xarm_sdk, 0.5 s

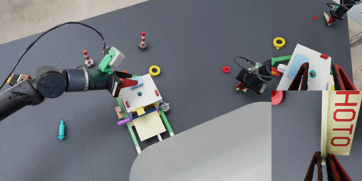R 305 -456 50, 13 3 -99, -87 -48 -13, 5. L 418 -15 263, -7 -86 -51, -91 -15 39, 30. Camera 169 79 783, 37 -16 -91, -40 -92 0
right.set_servo_cartesian([305.1, -456.0, 50.2, -172.6, -1.9, -61.0])
right.set_gripper_position(43)
left.set_servo_cartesian([418.2, -15.4, 263.3, 142.7, -50.4, -50.1])
left.set_gripper_position(269)

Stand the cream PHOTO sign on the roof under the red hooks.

right.set_servo_cartesian([320.6, -378.1, 109.0, -176.6, -18.2, -18.6])
right.set_gripper_position(0)
left.set_servo_cartesian([382.6, -59.8, 282.0, 121.6, -23.5, -25.2])
left.set_gripper_position(215)
